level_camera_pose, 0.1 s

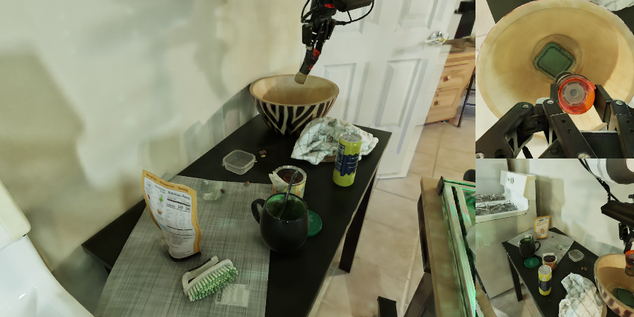R 227 248 969, -9 99 12, -74 1 -67, 41. Camera 537, -2 55 84, 100 4 0
R557562492491599512426501433041

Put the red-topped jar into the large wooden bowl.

R555564494489599512424500435001
